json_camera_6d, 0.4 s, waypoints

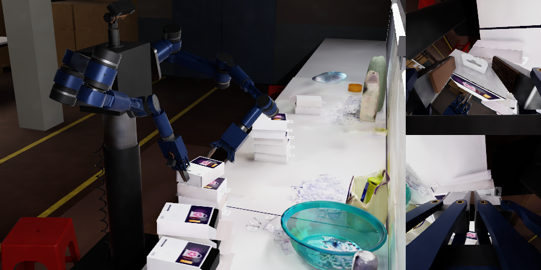R -65 159 1777, 32 82 48, -82 -2 58, 0. L 43 117 1928, -63 78 0, 74 60 -30, 60. Camera 946, 0 -94 -34
{"right": {"position": [-0.065, 0.159, 1.777], "rotation": [-0.481, 0.575, -0.662, -0.817, -0.020, 0.576], "gripper": 0.000}, "left": {"position": [0.043, 0.117, 1.928], "rotation": [0.236, 0.193, 0.952, 0.739, 0.601, -0.305], "gripper": 0.060}}

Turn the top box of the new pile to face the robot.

{"right": {"position": [-0.061, 0.157, 1.779], "rotation": [-0.473, 0.587, -0.657, -0.820, -0.019, 0.573], "gripper": 0.000}, "left": {"position": [0.044, 0.117, 1.924], "rotation": [0.235, 0.193, 0.953, 0.740, 0.600, -0.304], "gripper": 0.059}}
